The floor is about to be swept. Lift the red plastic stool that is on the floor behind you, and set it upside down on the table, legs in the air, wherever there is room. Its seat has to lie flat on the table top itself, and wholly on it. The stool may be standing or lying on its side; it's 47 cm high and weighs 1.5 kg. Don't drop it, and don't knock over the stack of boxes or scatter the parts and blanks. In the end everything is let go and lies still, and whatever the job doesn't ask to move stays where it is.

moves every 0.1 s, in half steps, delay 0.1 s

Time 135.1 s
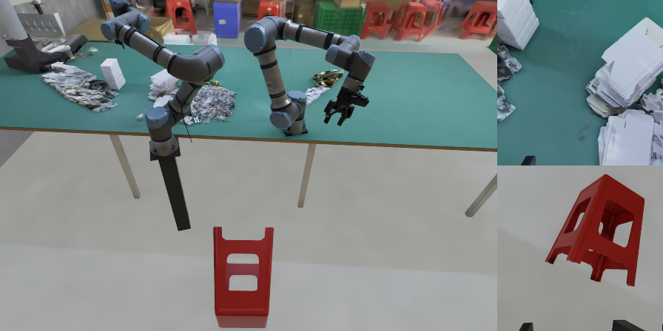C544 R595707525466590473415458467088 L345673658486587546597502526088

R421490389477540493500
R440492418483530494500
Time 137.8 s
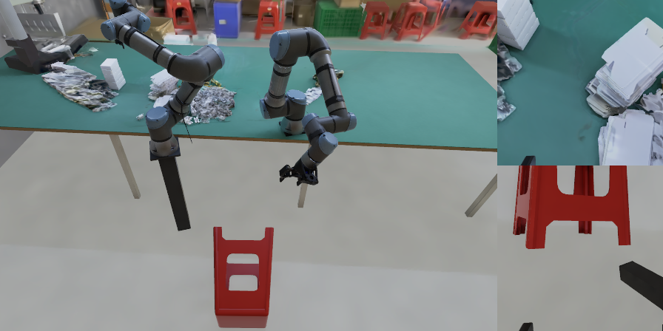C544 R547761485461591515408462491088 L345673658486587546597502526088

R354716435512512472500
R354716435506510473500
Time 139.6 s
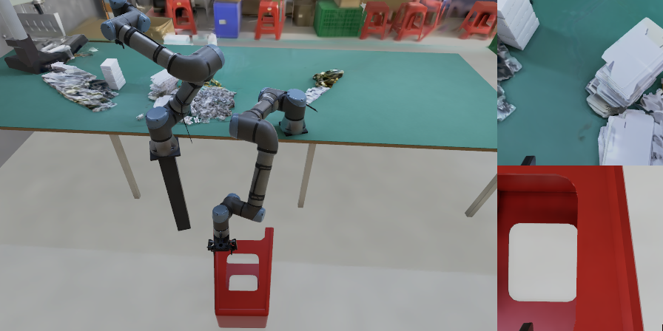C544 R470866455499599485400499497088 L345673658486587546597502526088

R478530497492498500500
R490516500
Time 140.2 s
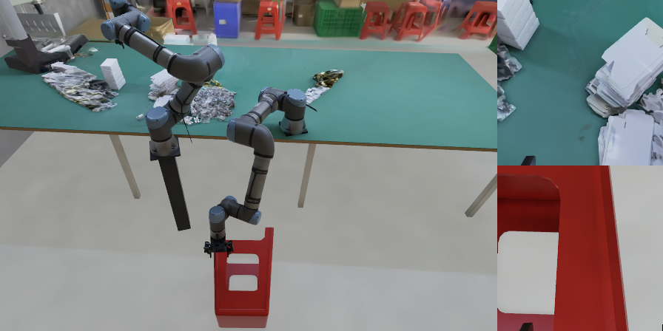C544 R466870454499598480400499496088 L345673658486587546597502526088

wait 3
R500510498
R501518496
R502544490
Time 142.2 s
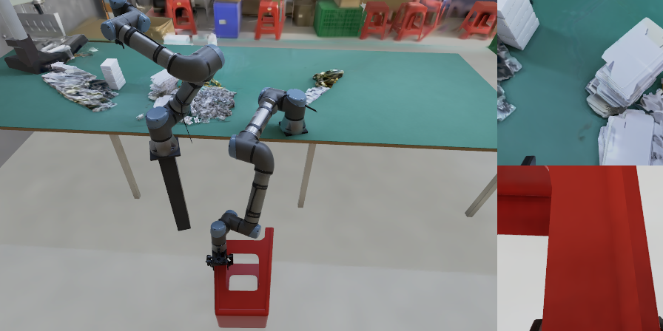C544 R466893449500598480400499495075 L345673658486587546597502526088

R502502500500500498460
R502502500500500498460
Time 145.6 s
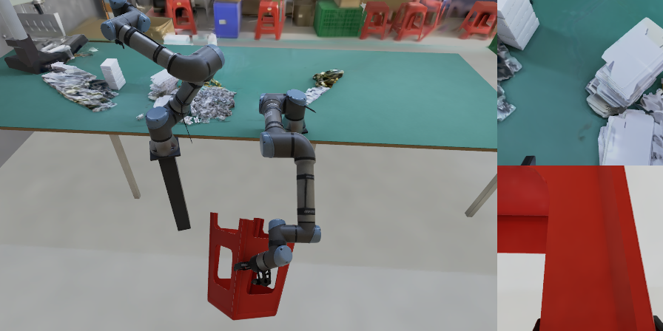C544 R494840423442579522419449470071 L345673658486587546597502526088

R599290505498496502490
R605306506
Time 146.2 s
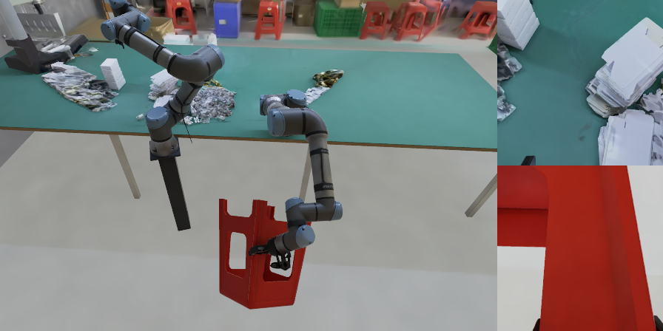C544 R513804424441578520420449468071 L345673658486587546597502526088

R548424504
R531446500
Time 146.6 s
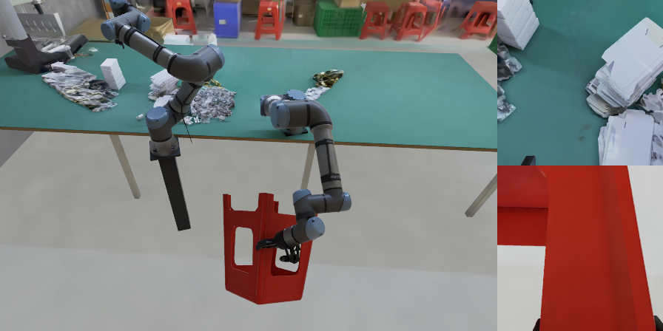C544 R519796425441578519421448467071 L345673658486587546597502526088

R503482496
R501486496
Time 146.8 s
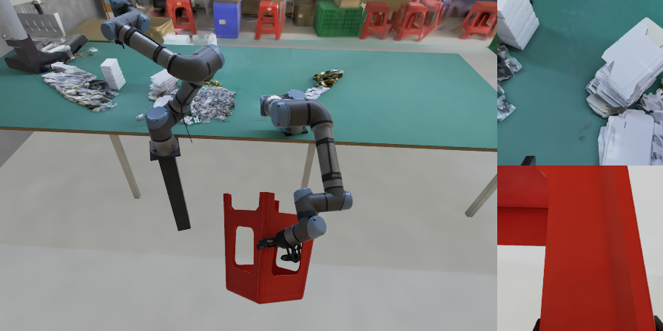C544 R520794426441578519421448466071 L345673658486587546597502526088

R499488496
R499488496
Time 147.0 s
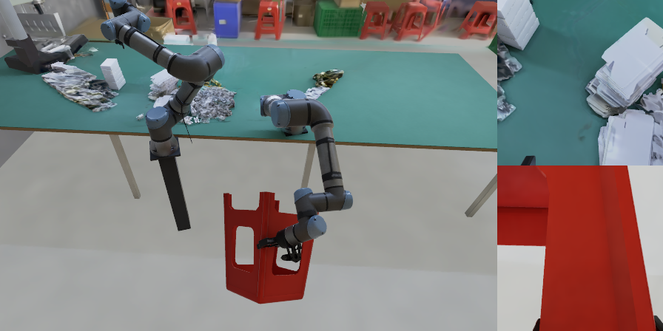C544 R520794426441578519421448466071 L345673658486587546597502526088

R498490498
R498494498
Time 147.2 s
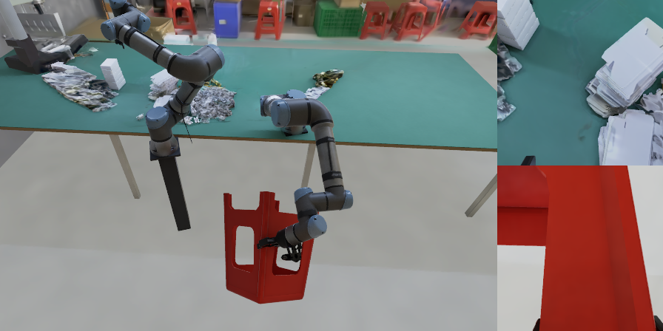C544 R520793425440578519421448467071 L345673658486587546597502526088

hold
hold
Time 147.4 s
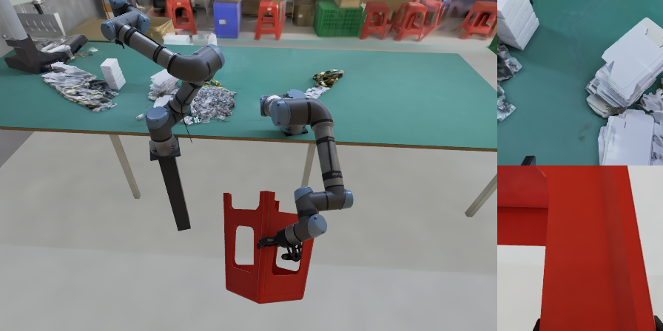C544 R520792425440578518421448467071 L345673658486587546597502526088

hold
hold
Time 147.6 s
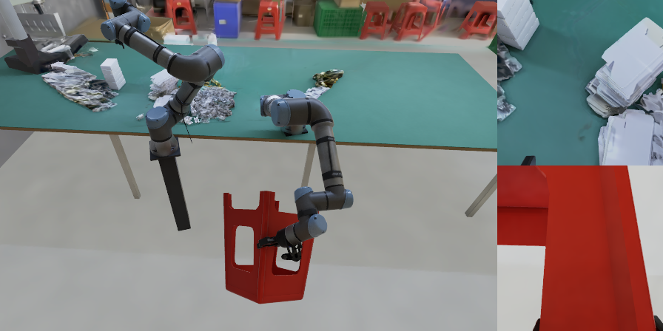C544 R520792425440578518422447467071 L345673658486587546597502526088

hold
R508494502
R514486503
R529468506500496500490
R545450510
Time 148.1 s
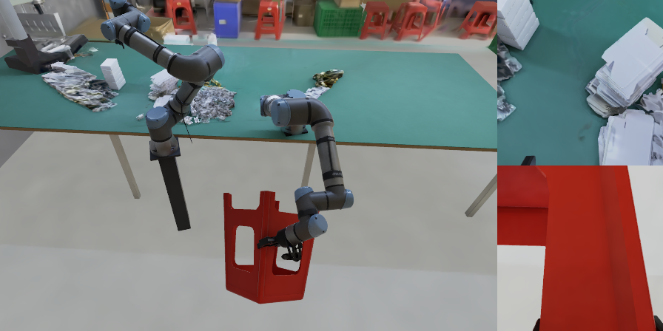C544 R521792425440578518422447467071 L345673658486587546597502526088

R568422514500492500490
R590402519500490500490
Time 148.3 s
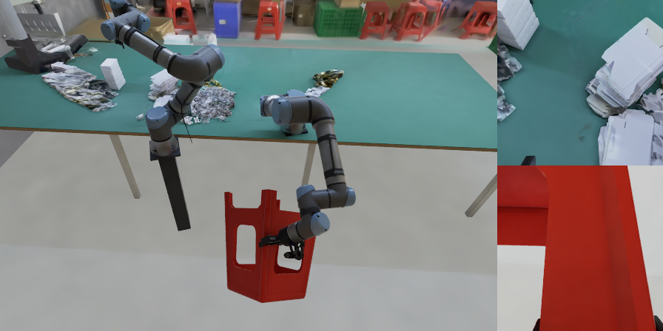C544 R523789425440578518422447466071 L345673658486587546597502526088

R617374527500486498490
R638354535498482498490
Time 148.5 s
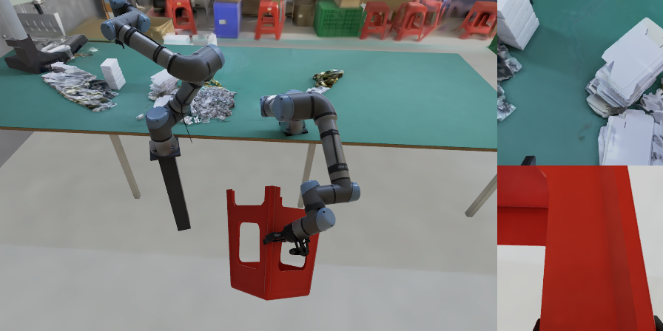C544 R528784426440578516423447465071 L345673658486587546597502526088

R654340543498480498490
R665330549498478498490
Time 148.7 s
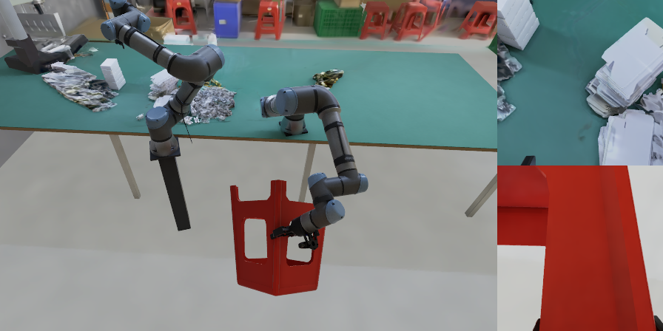C544 R536775428439578514424448462071 L345673658486587546597502526088

R672328557498474500490
R677326564498472500490
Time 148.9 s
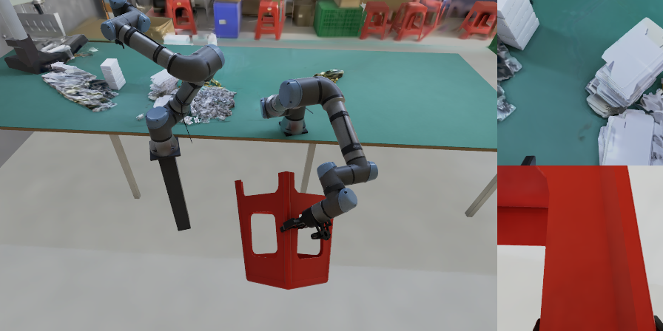C544 R546765431439579511425448459071 L345673658486587546597502526088

R677328570496470499490
R678328576496468499490
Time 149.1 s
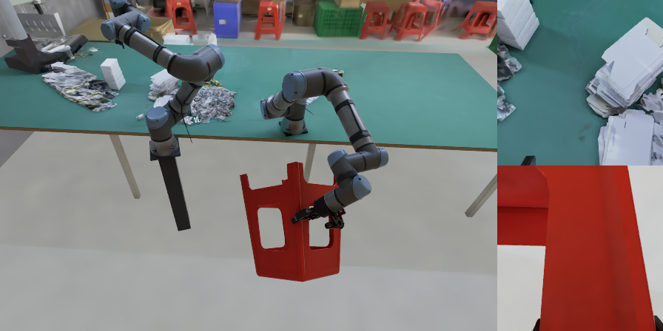C544 R556755434439579507428448455071 L345673658486587546597502526088

R677332582496466499490
R676332588496464499490
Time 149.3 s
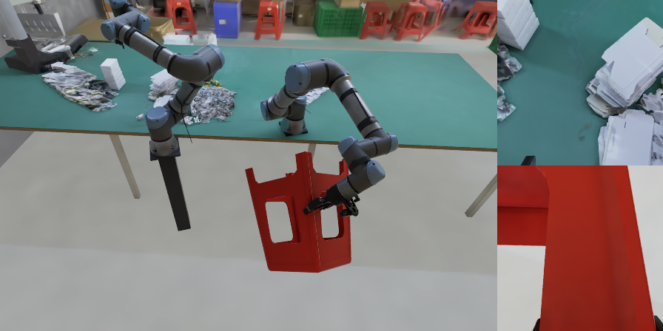C544 R567744438438579502431447451071 L345673658486587546597502526088

R672336594496462499490
R671336600496458499490
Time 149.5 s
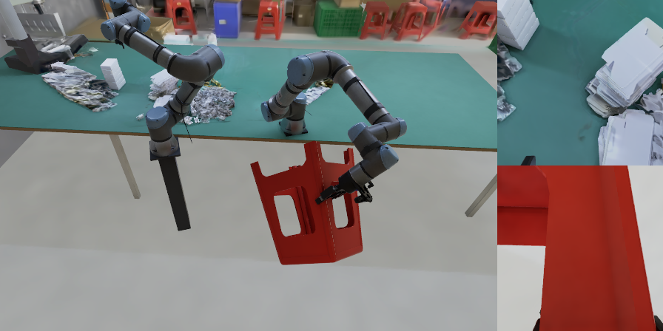C544 R575737442439579498433447447071 L345673658486587546597502526088

R670338605496456499490
R669340611498452500490
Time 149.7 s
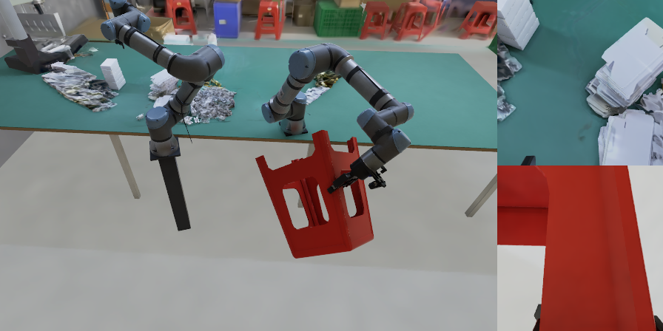C544 R588724449439579491439447441071 L345673658486587546597502526088

R665342617498448500490
R664344623498446500490
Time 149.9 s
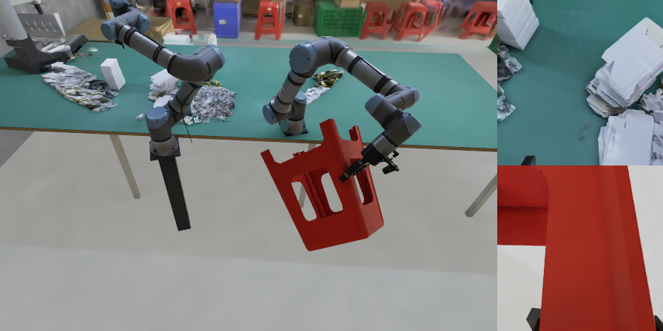C544 R599715455441579485445446436071 L345673658486587546597502526088

R661348630498442500490
R659350636498440500490
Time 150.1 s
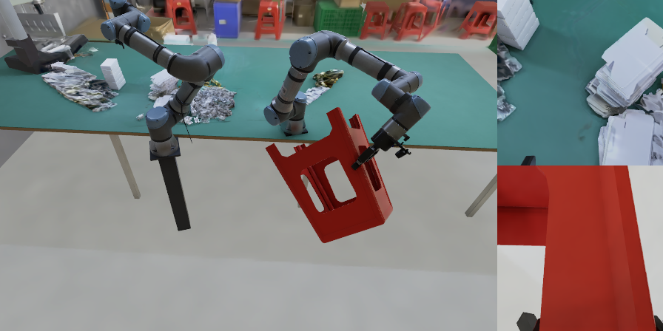C544 R609705462443579478452446431071 L345673658486587546597502526088

R656354643498434500490
R653358647500432500490
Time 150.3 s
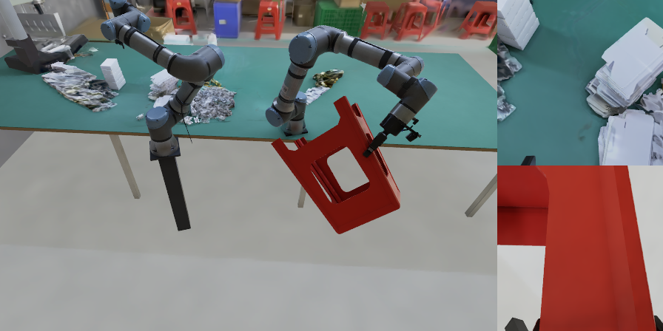C544 R619696470446579471461446425071 L345673658486587546597502526088

R649362654500428500490
R648366660500424500490
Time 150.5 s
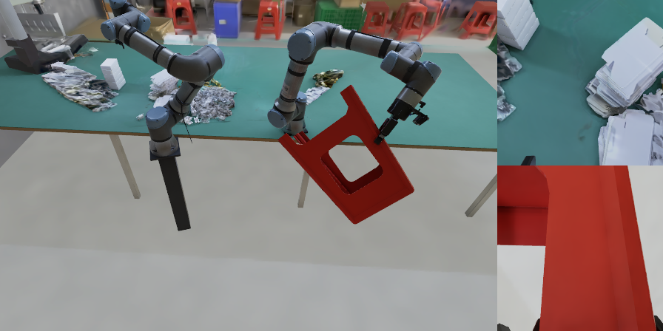C544 R628687479451579463472446421071 L345673658486587546597502526088

R645372667500420500490
R641376675500416500490
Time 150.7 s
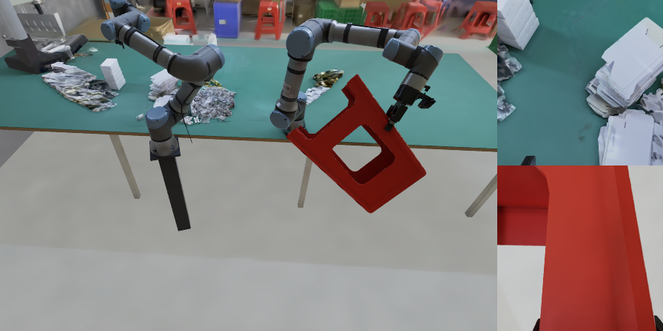C544 R637679488457579456484446417071 L345673658486587546597502526088

R637382682500414500490
R634386688500412500490
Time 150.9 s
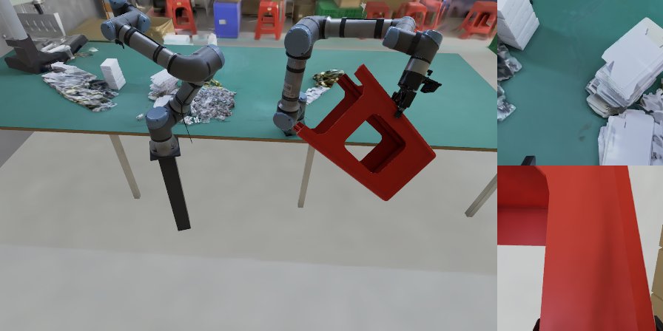C544 R646672499466579449499446416071 L345673658486587546597502526088

R629394693500410500490
R624400698500410502490
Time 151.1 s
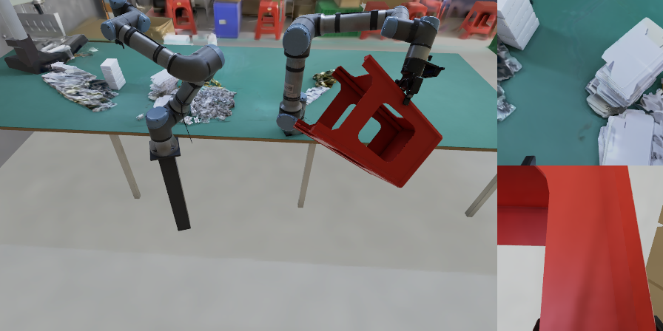C544 R654665510476579444514446417071 L345673658486587546597502526088

R616408704500408502490
R611414709500408502490
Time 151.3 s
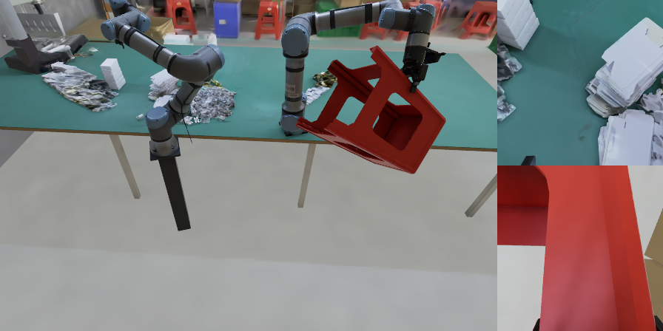C544 R662658522487579441529446421071 L345673658486587546597502526088

R603422718500408500490
R598426725500408500490
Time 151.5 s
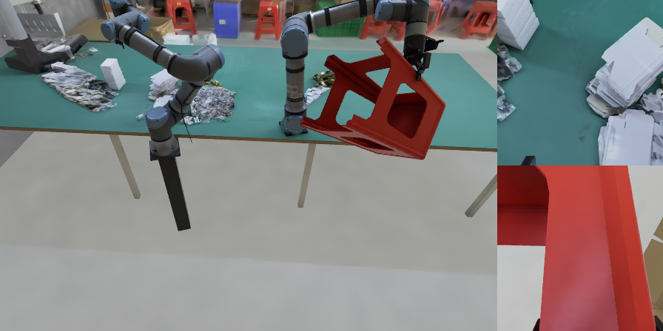C544 R669653534498579439544446428071 L345673658486587546597502526088

R590432732500410500490
R583438738500412500490
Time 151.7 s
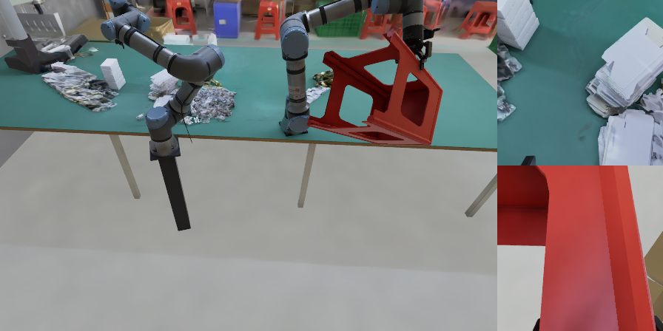C544 R674649544507579439554446435071 L345673658486587546597502526088

R573444744500414500490
R564446749500416498490
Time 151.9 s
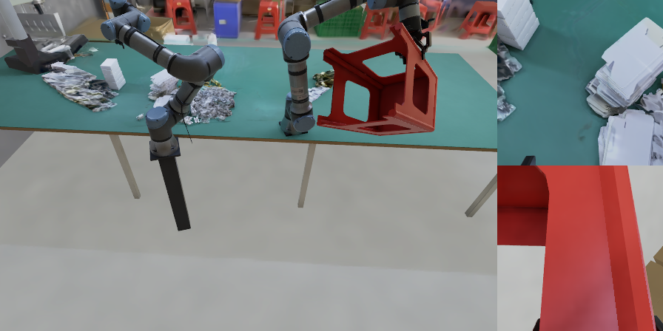C544 R680645561520579442568446450071 L345673658486587546597502526088

R551450752500418498490
R540456756500418498490
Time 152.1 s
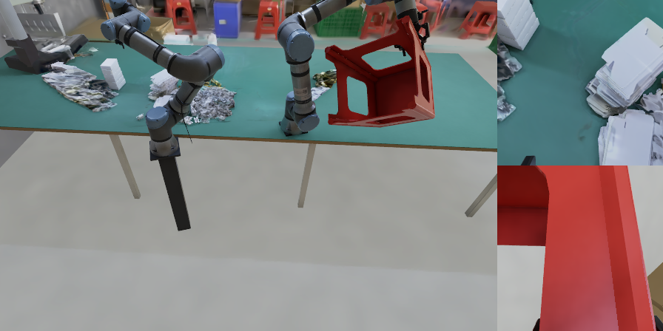C544 R684642572528579446574446459071 L345673658486587546597502526088

R527460757500420500490
R517464759500422500490
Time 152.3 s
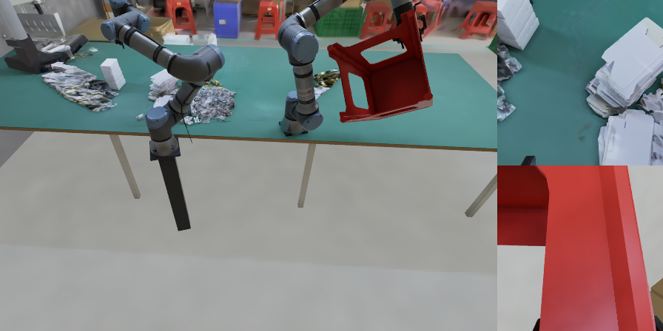C544 R687639591539579453580446476071 L345673658486587546597502526088

R502468760500422500490
R492472762500424500490
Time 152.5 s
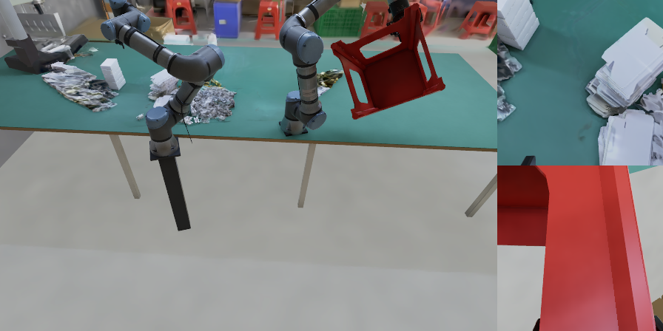C544 R689637607546579460583446489071 L345673658486587546597502526088

R478476761500424500490
R467480761500426500490
